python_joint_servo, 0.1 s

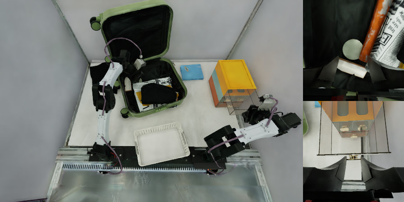R joints -72 68 59 -55 -53 -58, 191 -496 193, 84 2 -54, 1 -100 -2, 39. L joints -11 137 128 -56 23 44, 525 154 92, 31 -47 -83, -86 -51 -3, 83. Camera -161 2 956, 49 3 -87, 1 -100 -3
right.servo_j([-1.257, 1.182, 1.029, -0.959, -0.928, -1.006])
right.gripper.move(0.039)
left.servo_j([-0.196, 2.390, 2.239, -0.978, 0.406, 0.762])
left.gripper.move(0.083)

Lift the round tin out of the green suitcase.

right.gripper.move(0.000)
left.servo_j([-0.186, 2.378, 2.167, -0.912, 0.439, 0.766])
left.gripper.move(0.084)
